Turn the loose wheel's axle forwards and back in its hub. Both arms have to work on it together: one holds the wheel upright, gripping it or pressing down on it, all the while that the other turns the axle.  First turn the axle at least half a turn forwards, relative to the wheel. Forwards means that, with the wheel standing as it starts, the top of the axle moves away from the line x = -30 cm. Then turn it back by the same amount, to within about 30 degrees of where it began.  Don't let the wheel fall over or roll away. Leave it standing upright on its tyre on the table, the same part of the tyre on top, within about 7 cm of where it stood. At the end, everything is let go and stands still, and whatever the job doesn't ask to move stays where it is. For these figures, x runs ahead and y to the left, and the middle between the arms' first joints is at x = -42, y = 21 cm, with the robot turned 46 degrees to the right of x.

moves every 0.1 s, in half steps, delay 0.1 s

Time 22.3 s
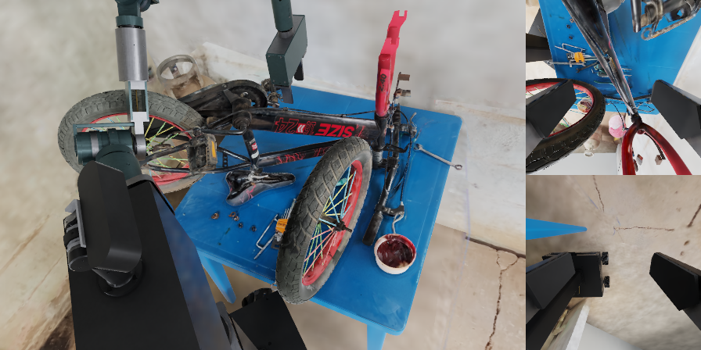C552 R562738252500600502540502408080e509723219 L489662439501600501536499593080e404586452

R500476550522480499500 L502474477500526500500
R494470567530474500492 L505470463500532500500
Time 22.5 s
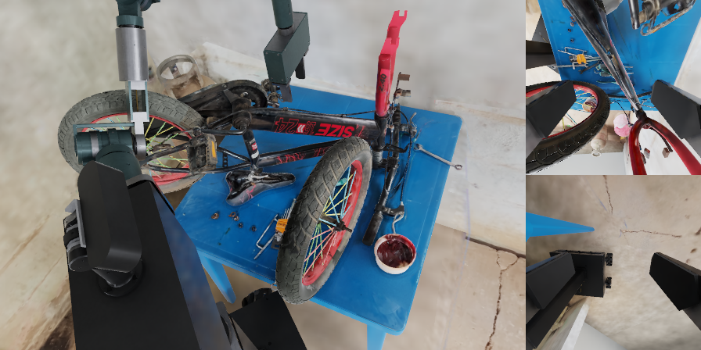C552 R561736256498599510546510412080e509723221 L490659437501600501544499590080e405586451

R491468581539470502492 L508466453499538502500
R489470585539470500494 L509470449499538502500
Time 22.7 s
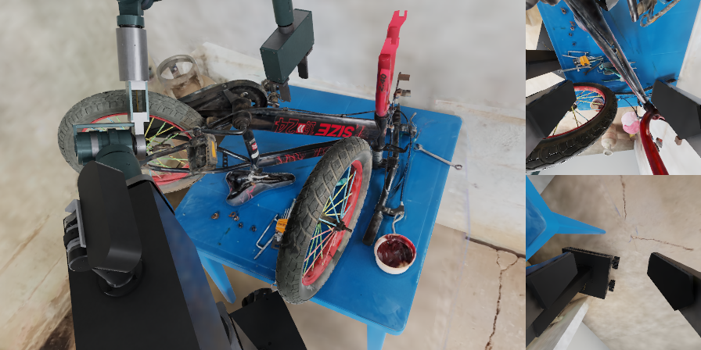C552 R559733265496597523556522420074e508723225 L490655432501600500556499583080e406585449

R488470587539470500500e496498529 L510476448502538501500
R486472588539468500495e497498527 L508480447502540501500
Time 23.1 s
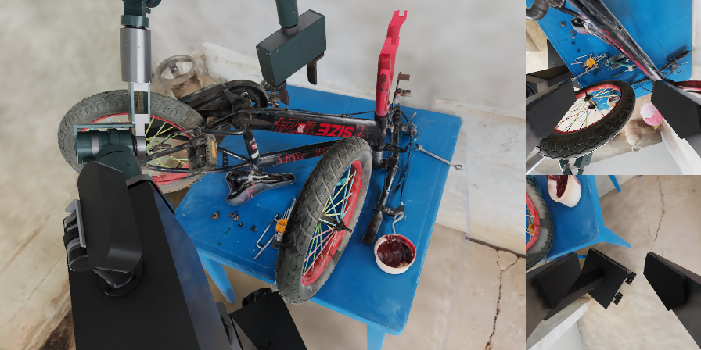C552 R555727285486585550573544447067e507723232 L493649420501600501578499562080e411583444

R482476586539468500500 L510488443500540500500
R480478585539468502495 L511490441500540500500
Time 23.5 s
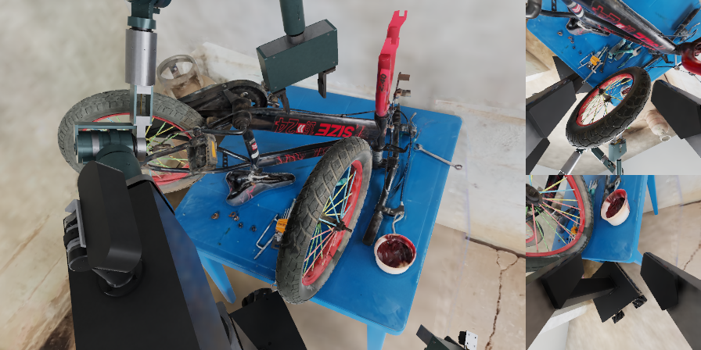C552 R550721304469566569581556483060e505722241 L496646407502600500594498535080e416582440

R473480586539468502500 L511498441500538500500
R471482586539468502495 L510498443500538500500
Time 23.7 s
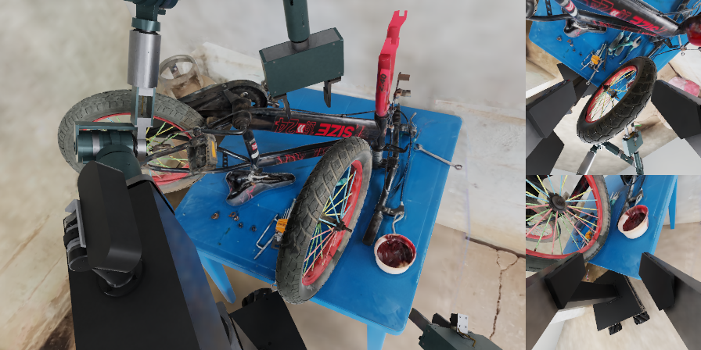C552 R547719314460554574582558503056e504721246 L497645401501600500598499520080e419582437

R472482584539468502500 L511500441501540503500
R469484585539468502495 L509504440501540503500
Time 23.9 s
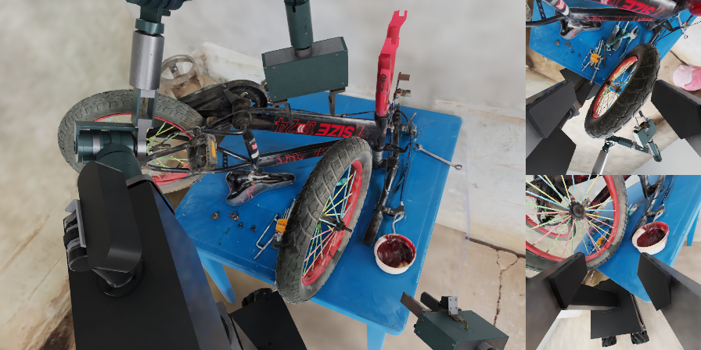C552 R544716323450542576580556522053e504718250 L498645394502600500600498505080e422582434

R466484583537468501500 L509504440499540502500
R462486582537468501495 L511506441499540502500
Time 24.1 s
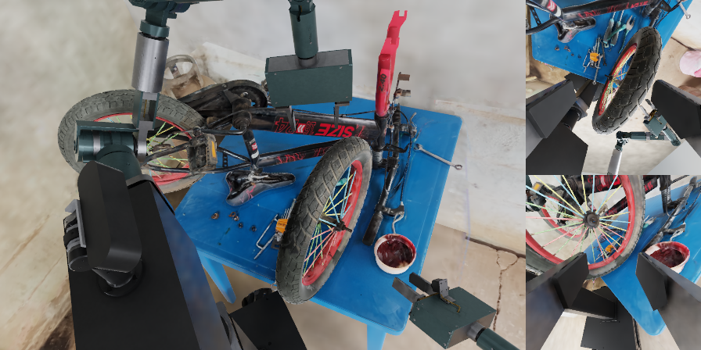C552 R540714333440529574575552541049e505715255 L500645387501600500599499489080e426582430

R458486580539468502500 L511508441502540501500
R459490567534470502500e536448527 L510510448502536501500
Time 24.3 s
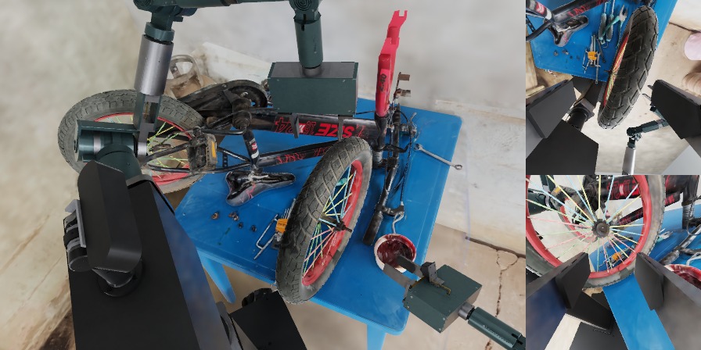C552 R535712342430517570569544558046e508710259 L501645381501600500596499473080e429583427

R462492557528474501500e540444524 L509512456499530502500
R466498542522480499495 L505514465499524502500
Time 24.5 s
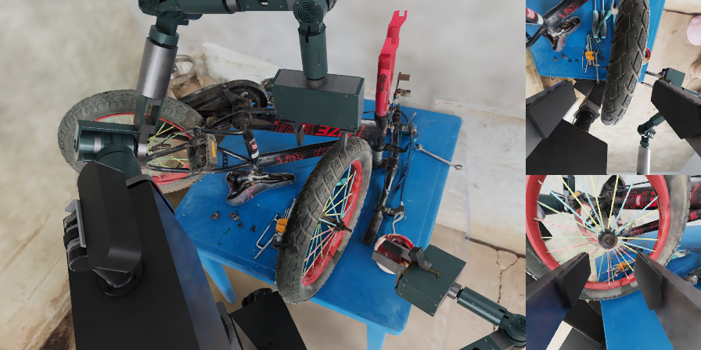C552 R530710349423507563561536571045e511705263 L502646375501600500592499461080e432584424

R470498533518484499495 L504512471502520501500
R479502523512488499500 L503510479502516501500
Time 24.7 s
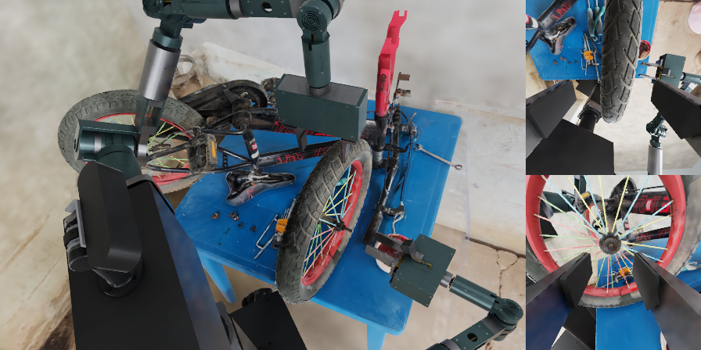C552 R526710353418501558556529578041e514699266 L503647371501600500588500453080e434584422

R485500515509492500500 L501510487499512502500
R493502506 L500506496
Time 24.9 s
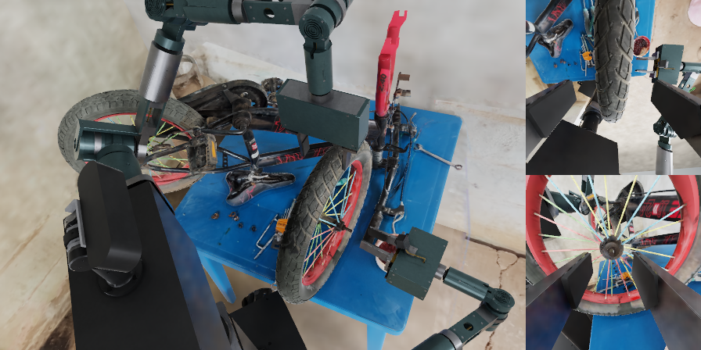C552 R523710356416498554552525582041e516694268 L503648369500600500585500448080e436585420

R504504500
R505506498
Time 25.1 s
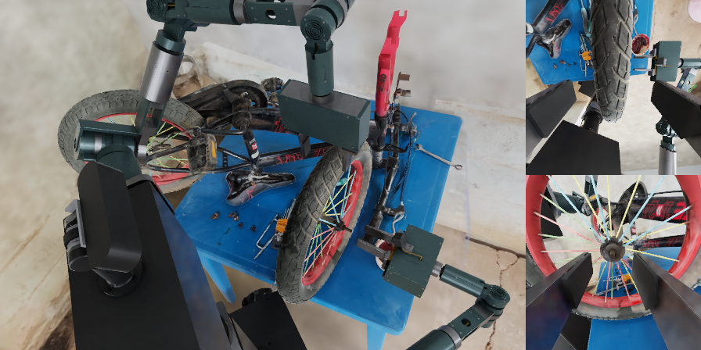C552 R522709357415497553551525583041e517692269 L503648368500600500585500447080e436585420

R505506498
R505506498
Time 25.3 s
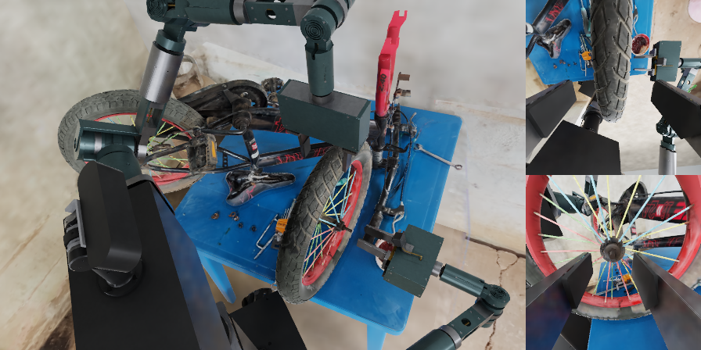C552 R522709357415497553551525583041e517692269 L503648368500600500585500447080e436585421

R505504498
R503504499
hold
R497502503 L497508503
R491500505 L494516504
R486500507499500497494 L497530503
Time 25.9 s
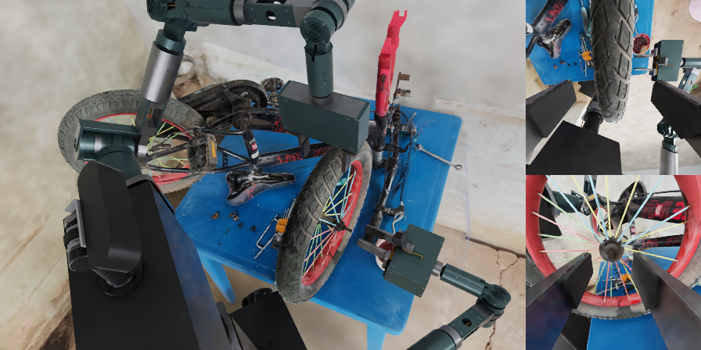C552 R522709357415498553551525582041e517693269 L503650369500600500584500446080e436586421

R481502509499500497494 L499542502
R480502511501500498494 L498546499
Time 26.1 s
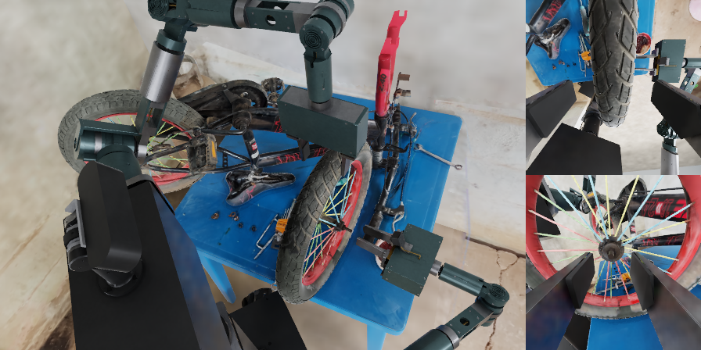C552 R521710357415500553552525582036e515694269 L503653369500600500584500446080e436586422

R480502511 L498546499
R483500510 L499540502
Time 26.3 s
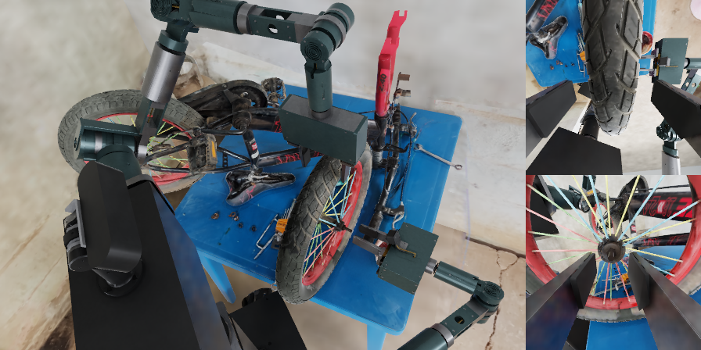C552 R519710359415500553552524582032e513696270 L502658368500600500584499446080e437587424

R485500509 L499532502
R490502507e501506492 L500524500
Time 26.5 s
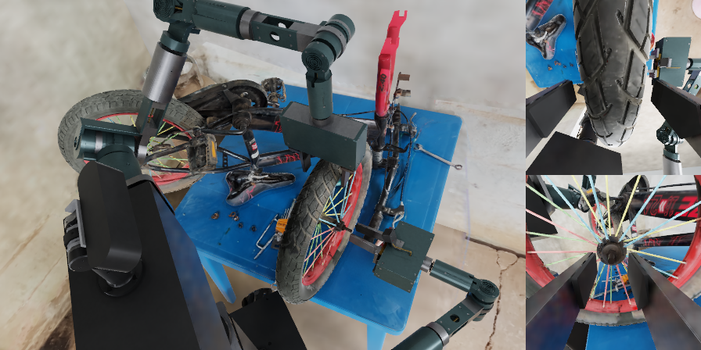C552 R517710360415500553552524582031e512697270 L503662369500600500584500446080e438588424

R494502504498500499500e505504489 L500518500
R496504500 L500508500500500500460
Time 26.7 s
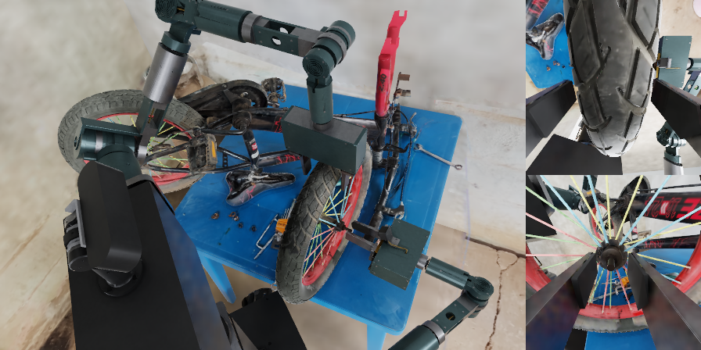C552 R515709361415499553551524582031e511698270 L503665368500600500584500446080e438589425

L500502500500500500460
L500500500500500500460
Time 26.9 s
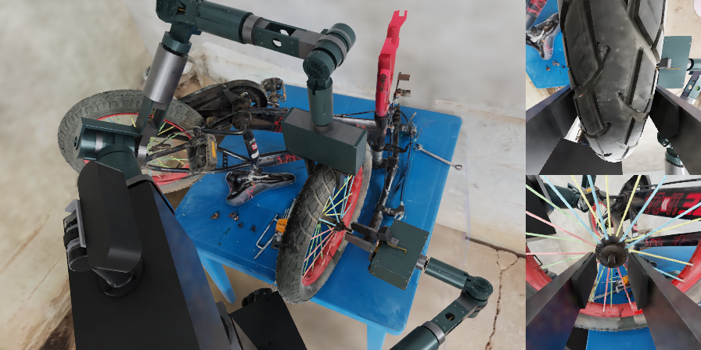C552 R515710361415500553551525582031e511698269 L503665369500600500584500446059e438589425

L500500500500500500460
L500500500500500500460
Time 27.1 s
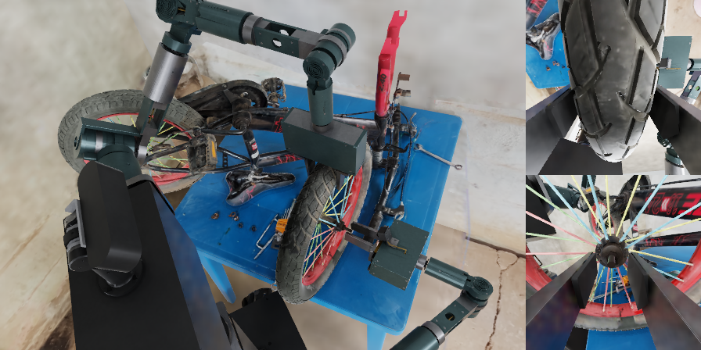C552 R515710361415500553551525582031e511698269 L503665369500600500584500446059e438589425

hold
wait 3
R494498504500500500493
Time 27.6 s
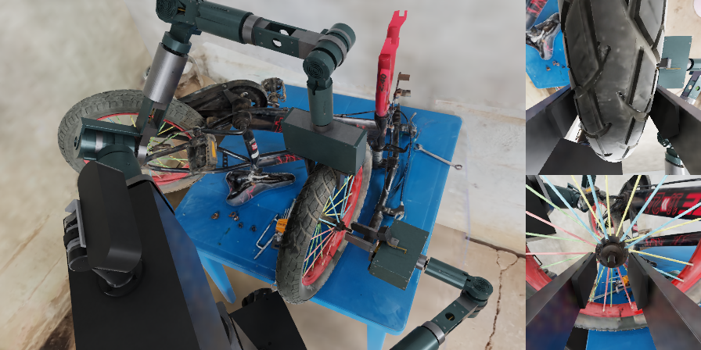C552 R515710361415500553551525582031e511698269 L503665369500600500584500446059e438589425

R490498507500500500493
R491498505500500500495
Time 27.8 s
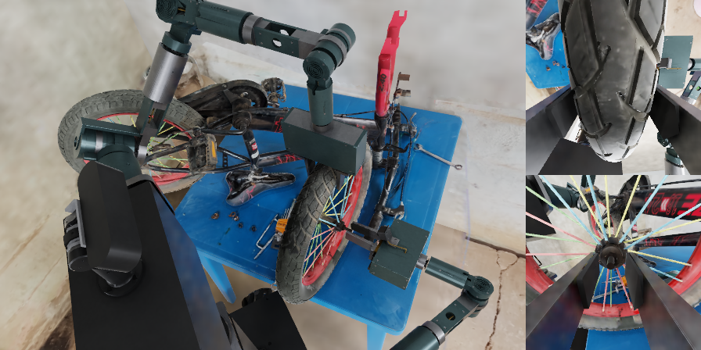C552 R515710361415501553552524582026e511698269 L503665369500600500584500446059e438589425

R493498506
R497500503500500500477
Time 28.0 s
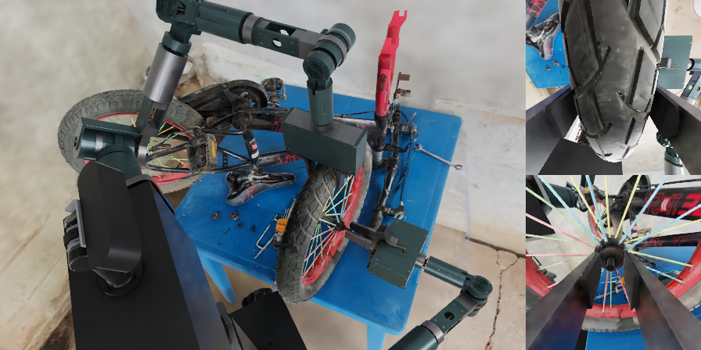C552 R514709362416501553552524582022e510699269 L503665369500600500584500446059e438589425

R498500499500500500477
R499500502500500500493
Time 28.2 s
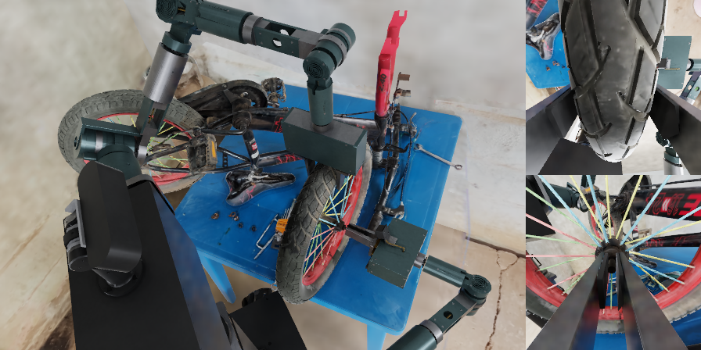C552 R514709362415500553552524582007e510699269 L503665369500600500584500446059e438589425

R499500502500500500493
R500500500500500500493
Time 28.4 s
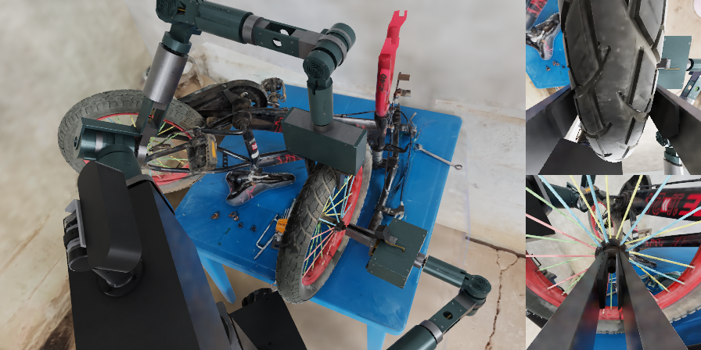C552 R514709362415500553552524582007e510699269 L503665369500600500584500446059e438589425

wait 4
R500500500484500511493
R500500500467500520493
R499498502446500533493
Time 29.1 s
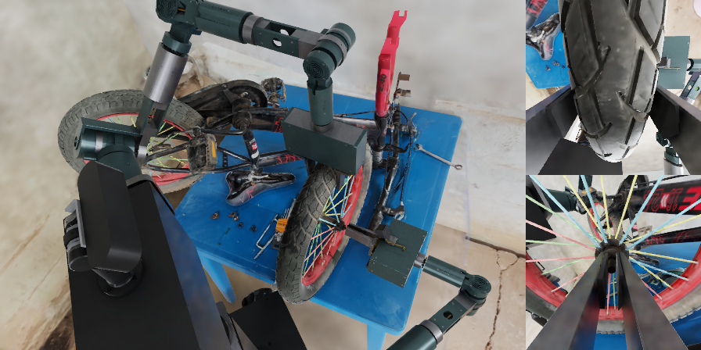C552 R514709362415500553550535579007e510699270 L503665369500600500584500446059e438589425

R499498502430502546493
R500500500427502547493
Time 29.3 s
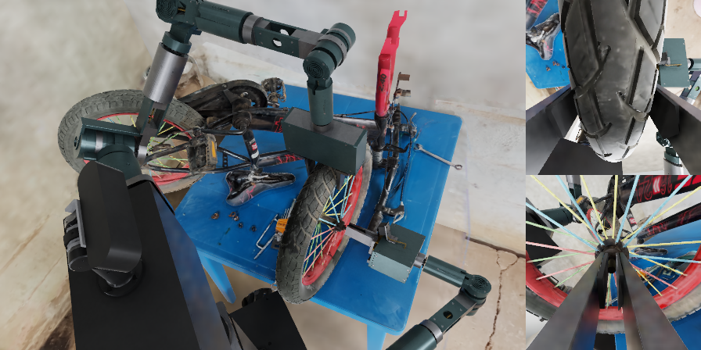C552 R514709362415500553543560567007e510699270 L503665369500600500584500446059e438589425

R500500500427500547493
R500500500424500548493
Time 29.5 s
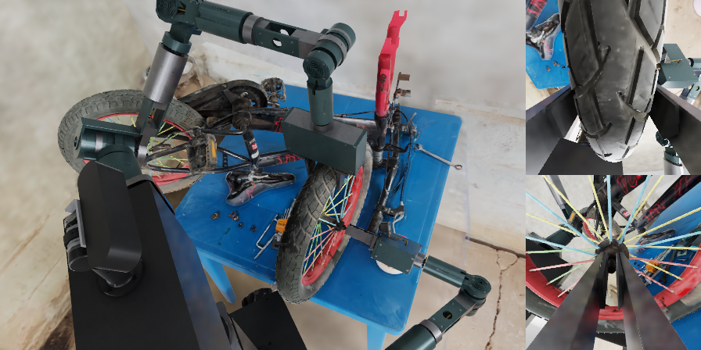C552 R514709362416500554530584546007e510699270 L503665369500600500584500445059e438589425

R500500500425502546493
R500498500427502547493e504504491
